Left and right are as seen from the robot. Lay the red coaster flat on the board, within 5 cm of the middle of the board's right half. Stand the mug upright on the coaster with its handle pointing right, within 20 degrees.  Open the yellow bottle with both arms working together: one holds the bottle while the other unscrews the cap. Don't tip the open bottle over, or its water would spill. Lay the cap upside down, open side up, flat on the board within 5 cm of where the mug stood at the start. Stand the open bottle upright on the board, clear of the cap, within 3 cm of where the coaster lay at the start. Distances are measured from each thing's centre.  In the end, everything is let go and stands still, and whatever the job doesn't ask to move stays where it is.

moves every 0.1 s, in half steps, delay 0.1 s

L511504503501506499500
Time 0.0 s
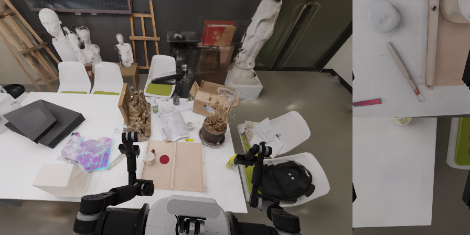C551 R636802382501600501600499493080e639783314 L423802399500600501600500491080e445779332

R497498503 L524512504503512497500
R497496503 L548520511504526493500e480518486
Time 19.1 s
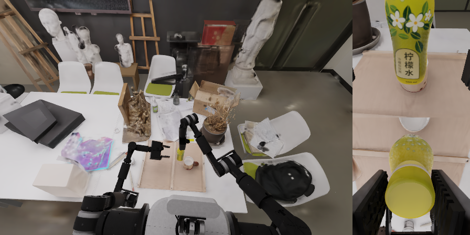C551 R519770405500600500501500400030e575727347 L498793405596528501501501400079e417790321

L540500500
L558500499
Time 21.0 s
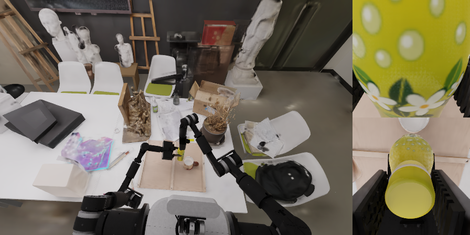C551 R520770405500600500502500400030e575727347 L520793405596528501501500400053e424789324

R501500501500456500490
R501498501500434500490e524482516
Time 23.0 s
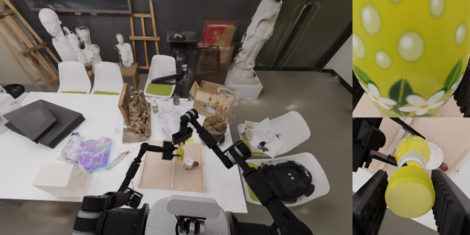C551 R519762405499600500586501551030e584713354 L520794405596528501501500400053e424789324

R494498497499502507490 L493504501
R490494496497504514490 L484510504
R479488493493508530490 L465524510
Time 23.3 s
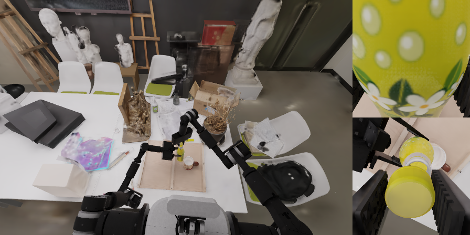C551 R517761405496600500586504550030e585714354 L520794405596528500500500400053e424789324

R469482489489512542490 L448536516
R463482486486516557490 L436546521
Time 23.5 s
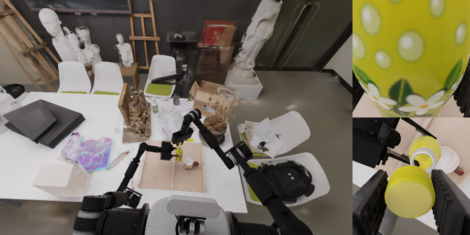C551 R514759403482598497587517547030e589719355 L516797406596528500500500400053e422788324

R455480483483520568490 L431548524
R458502480482520569490 L429548525
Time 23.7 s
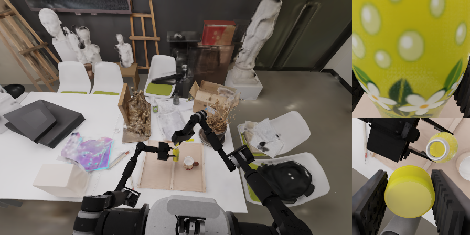C551 R508755402459591494583540540030e594728353 L509802408596528500500500400053e418788325

R458518480483520568490e545640446 L431548524
R460548480482520564490e534644426 L429548523
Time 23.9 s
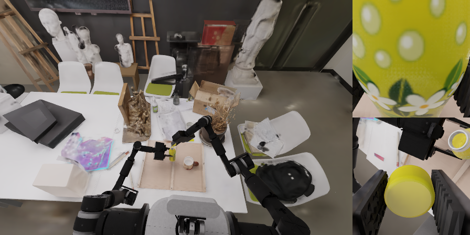C551 R503754400436576493571563531030e598742349 L502807410596527500500500400053e415787326

R466570480483518559490 L429548523497498503490
R465594476482516558490 L446548520
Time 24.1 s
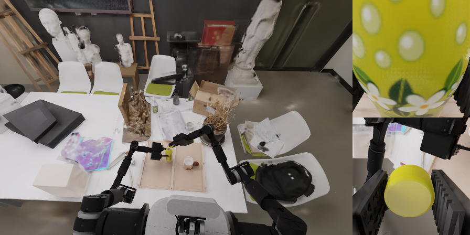C551 R497760399416553496552583520030e600760338 L492813413596528501501499400053e411786328

R465612476482516555490 L463548514
R463618475482514552490 L480538506
